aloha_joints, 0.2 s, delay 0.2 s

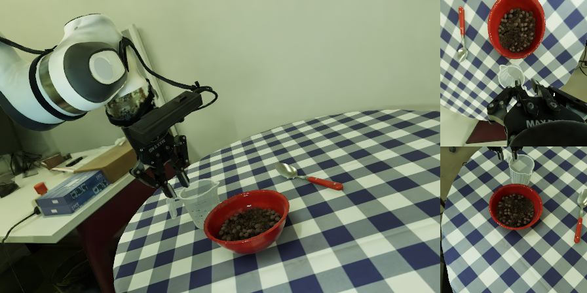R joints 5 17 4 -141 -11 164 -63, 498 85 114, 11 -2 -99, -98 14 -11, 34. Camera 149 -384 348, 70 65 -30, 56 -76 -32
[0.082, 0.303, 0.068, -2.466, -0.197, 2.870, -1.096, 0.39]

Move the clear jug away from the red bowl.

[0.107, 0.418, 0.034, -2.418, -0.229, 2.936, -1.060, 0.39]
